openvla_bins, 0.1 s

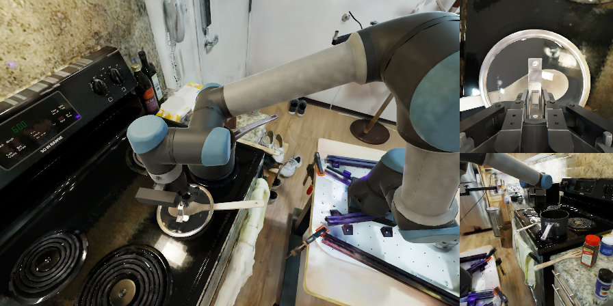R -142 142 629, 6 64 77, -98 -10 16, 17. Camera 845, 0 -65 -76

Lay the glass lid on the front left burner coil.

128 128 128 128 128 128 0
